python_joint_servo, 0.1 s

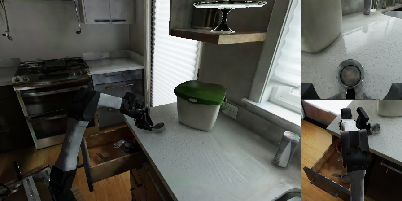R joints 20 122 91 -20 63 50, 509 37 26, 57 -75 -35, -80 -59 -4, 43. Camera -56 -581 603, 61 66 -44, 74 -67 1
arm.servo_j([0.345, 2.128, 1.584, -0.349, 1.107, 0.877])
arm.gripper.move(0.043)

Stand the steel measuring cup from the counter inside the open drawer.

arm.servo_j([0.347, 2.155, 1.578, -0.324, 1.120, 0.835])
arm.gripper.move(0.042)
